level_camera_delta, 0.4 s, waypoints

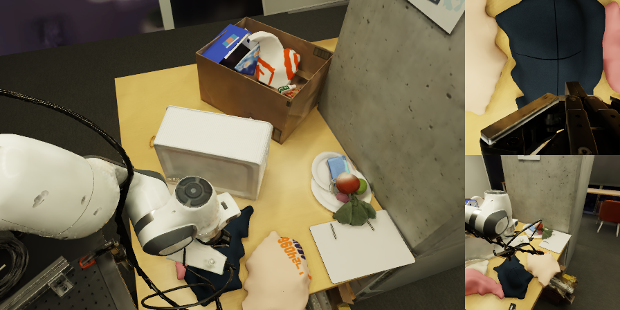R -64 853 337, 3 99 9, -97 1 26, 2. Camera 1044, 0 79 61, 100 0 0

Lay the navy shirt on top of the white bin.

R515515508499496501560
